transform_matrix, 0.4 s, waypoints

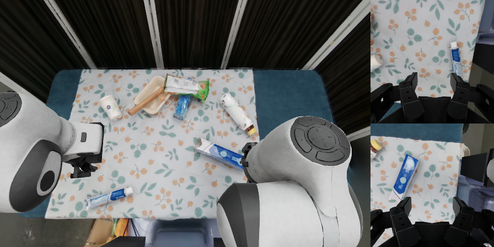R 323 -199 300, -3 0 -100, -100 -4 3, 66. L 370 242 284, -1 2 -100, -100 -9 1, 54. Camera 260 -34 864, 36 1 -93, 1 -100 -1
right matrix: 0.044 -0.999 -0.026 0.323 -0.999 -0.044 -0.003 -0.199 0.002 0.026 -1.000 0.300; gripper: 0.066
left matrix: 0.091 -0.996 -0.009 0.370 -0.996 -0.091 0.015 0.242 -0.016 0.007 -1.000 0.284; gripper: 0.054

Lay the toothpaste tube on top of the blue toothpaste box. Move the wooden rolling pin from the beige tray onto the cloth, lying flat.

right matrix: 0.105 -0.994 -0.017 0.311 -0.994 -0.105 -0.004 -0.097 0.002 0.018 -1.000 0.252
left matrix: 0.332 -0.943 -0.011 0.471 -0.943 -0.332 0.011 0.214 -0.014 0.007 -1.000 0.226; gripper: 0.048
